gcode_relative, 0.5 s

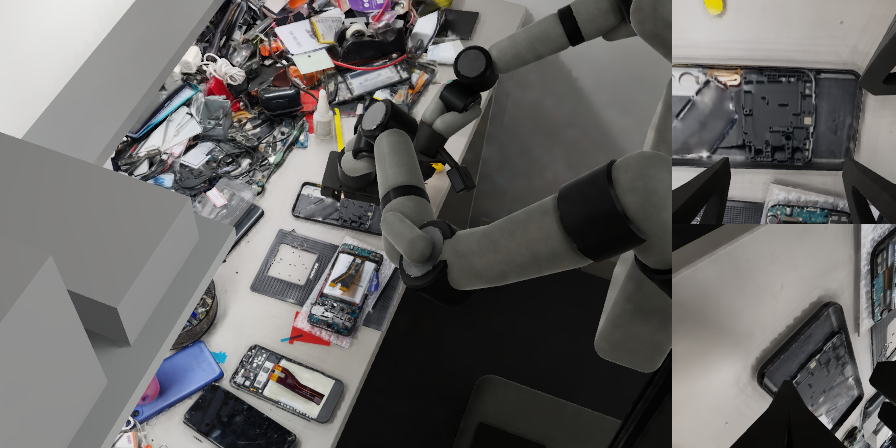R 402 -144 34, 27 56 -78, 28 73 62, 0. L 448 -87 61, 3 -20 -98, -99 -16 1, 63. Camera 124 777 1217, 23 -55 -80, -92 -39 0

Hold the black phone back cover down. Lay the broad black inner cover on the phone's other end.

T1 G91 G1 X-1.0 Y0.4 Z-1.2
T2 G91 G1 X0.4 Y-0.7 Z-11.3 A0.0 B0.0 C0.0 S64.4
